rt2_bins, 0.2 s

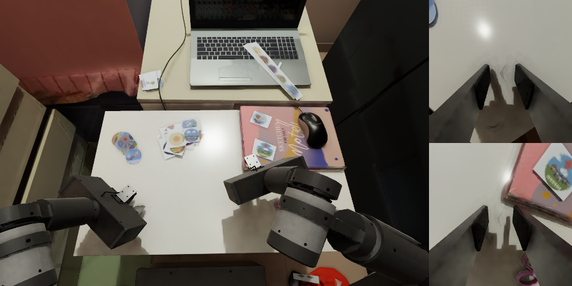R 464 -143 43, 29 10 -95, 34 -94 0, 31. L 401 153 25, 20 -16 -97, -65 -76 -1, 32. Camera 313 -39 599, 41 -3 -91, -2 -100 2

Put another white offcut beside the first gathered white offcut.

0 128 128 128 128 128 128 166 128 127 127 128 128 128 164
